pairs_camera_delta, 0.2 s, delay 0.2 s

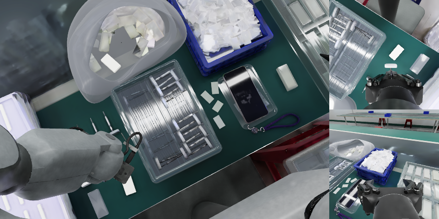R 428 -173 984, -64 -38 66, 62 -77 16, 89. L -142 152 1049, 0 20 98, -50 85 -17, 5. Camera 1144, 0 -20 -98

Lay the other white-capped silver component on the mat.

L: position x=-17 y=+9 z=+12 rotation rx=-0.1 ry=+1.1 rz=+7.6 grip=-5
